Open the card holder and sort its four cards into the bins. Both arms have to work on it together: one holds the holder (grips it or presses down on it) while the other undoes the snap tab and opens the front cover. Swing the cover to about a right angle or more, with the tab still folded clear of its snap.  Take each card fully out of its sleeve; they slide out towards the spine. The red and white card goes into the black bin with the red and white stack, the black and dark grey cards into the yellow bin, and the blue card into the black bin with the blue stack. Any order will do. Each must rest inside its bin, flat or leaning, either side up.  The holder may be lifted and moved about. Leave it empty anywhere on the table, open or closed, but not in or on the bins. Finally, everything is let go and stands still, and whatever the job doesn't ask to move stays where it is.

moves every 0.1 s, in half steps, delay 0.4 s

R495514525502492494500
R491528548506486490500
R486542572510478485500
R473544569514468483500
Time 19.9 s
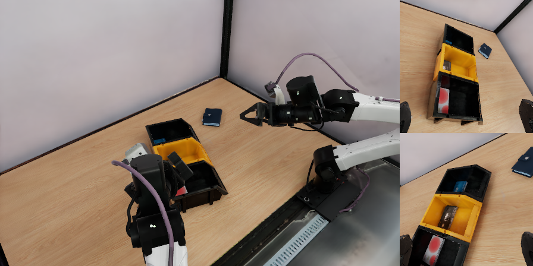C540 R534646441422543545563550560093 L472638381496537593580445526093

R461534559516456487500
R458524556519452490500
R460518560522452493500
R461514564524452494500
R462492544523460501500
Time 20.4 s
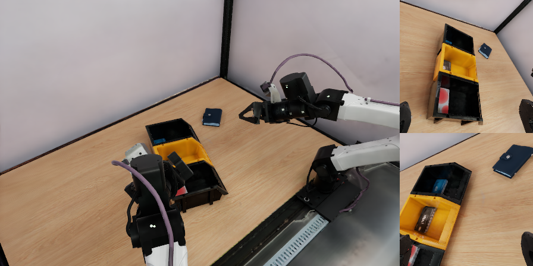C540 R535657455428554543567542561093 L472638381496537593580445526093

R462478551527462505500
R458470562530462505500
R460484581530462499500
R469486568526472501500
R470490564527470499500
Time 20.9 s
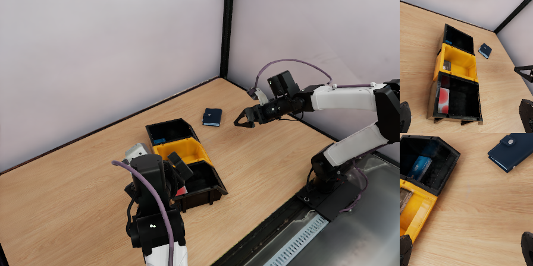C540 R532669465428562529559534573093 L472638381496537593580445526093

R470490566527468499500
R467498585527466496500
R473494572523472498500
R476500566522470495500
R476502566522468495500
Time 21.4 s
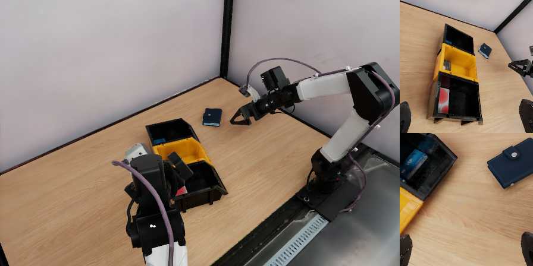C540 R529674476427565522549526583093 L472638381496537593580445526093

R474512580521466491500
R481512560515474494500
R485516555512472492500
R484512550512472492500
R484512560512472492500
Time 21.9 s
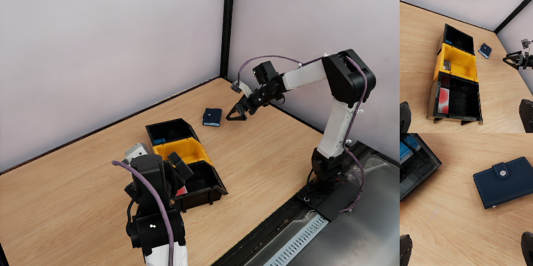C540 R525678491429568518538515591093 L472638381496537593580445526093

R486514554512476492500
R493510530507480495500
R493504523505482497500
R493500523505484497500
R492500528506486500500
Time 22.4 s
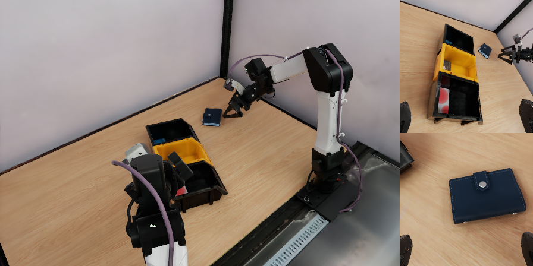C540 R522685503432573513527507596093 L472638381496537593580445526093

R492500525504488498500
R495500522504490498500
R496498520503490500500
R496498520503490500500
R498498521503492500500
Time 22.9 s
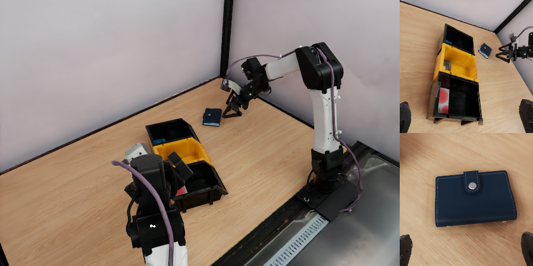C540 R521687507434574511521504598093 L472638381496537593580445526093

R497496516503492500500
R497494510502494501500
R498490509
R498490509
R498490509
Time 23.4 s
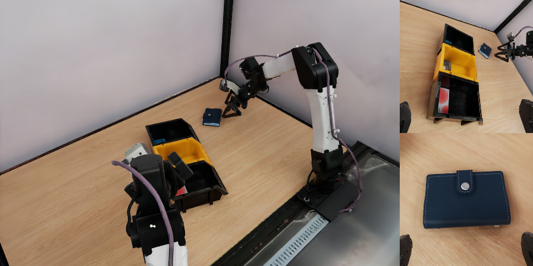C540 R521689510435575510517502598093 L472638381496537593580445526093

R498490509
R498490506
R496494502
R497496497
R497500497
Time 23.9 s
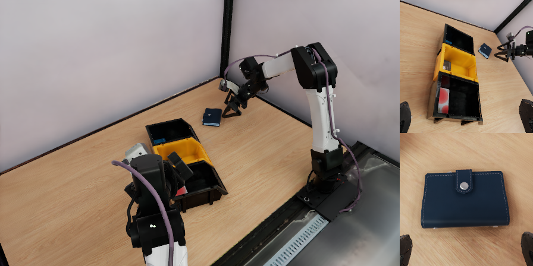C540 R521689510435576510516501599093 L472638381496537593580445526093

hold
hold
hold
hold
hold
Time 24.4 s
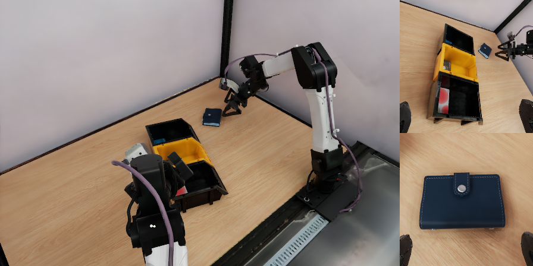C540 R521688511434575509515502599093 L472638381496537593580445526093

R479506503500500500470
R458512503501500498470
R436520504501498498460
R428522502501500498478
R431518504503502500485
R445518509504504498500
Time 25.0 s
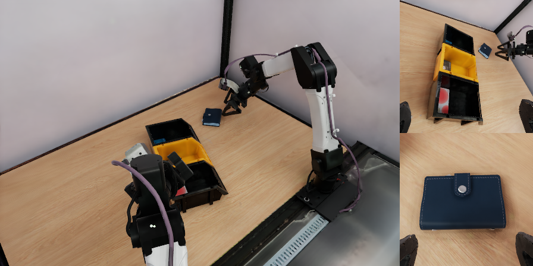C540 R519689511434575508515502599061 L472638381496537593580445526093

R460516516506506500500
R469516518507508498500
R477518515507508498500
R482516511505506497500
R488516511506506500500
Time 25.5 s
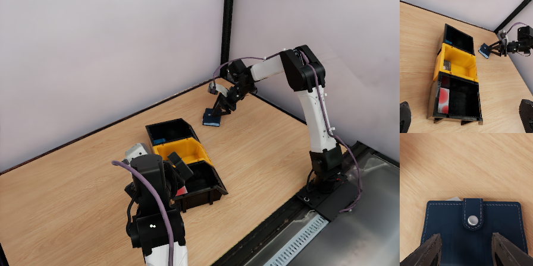C540 R509693510434575504511504599043 L472638381496537593580445526093

R491512511506506500500
R492514509504506498500
R493520505504506498500
R495522503503506497500
R496520502503506497500
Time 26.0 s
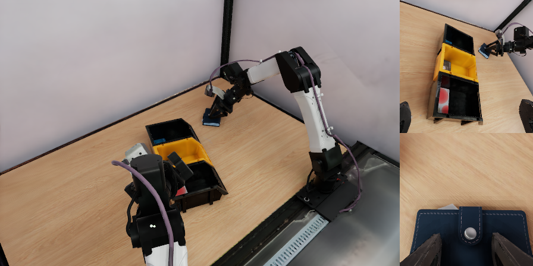C540 R506696511433574505512503599043 L472638381496537593580445526093

R498520499501506496500
R500520497500506494500
R501520496500506494500
R500520494500506494500
R501520496500504494500
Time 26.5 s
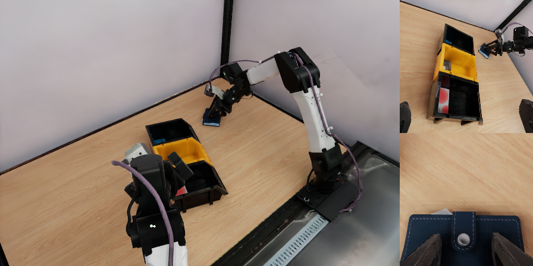C540 R506696513432573507512501599043 L472638381496537593580445526093

R504518493498504493500
R506518492498502493500
R508518491497502495500
R508518491497500495500
R509518489497500495500
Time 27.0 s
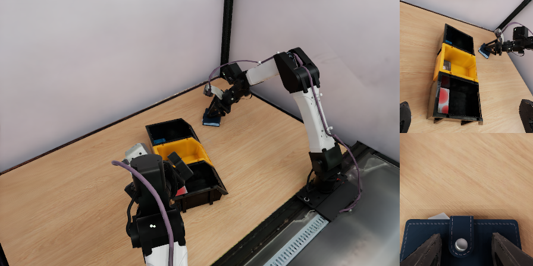C540 R505696513432573509513500599043 L472638381496537593580445526093

R511518491496500492493
R511518491496500492493
R511518491496500492486
R514518493496500492486
R514518493496500492486
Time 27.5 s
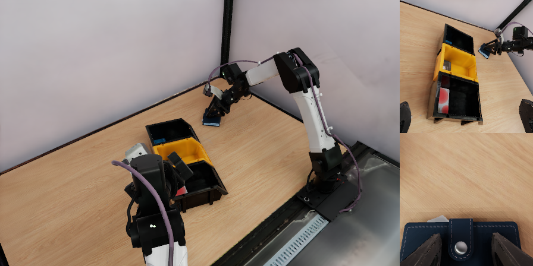C540 R504696513432572509514500599038 L472638381496537593580445526093

R517518496496502492486
R518516497496502492487
R518516497496502492489
R518516497496502492489
R518518497496502492493
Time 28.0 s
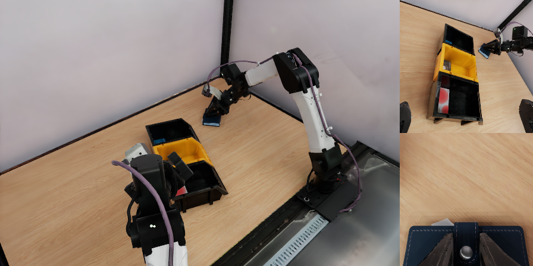C540 R503696512431572509513500599020 L472638381496537593580445526093

R518516497496502492493
R518518497496502492493
R518518497496502492490
R518518497496502492490
R518516497496502492490
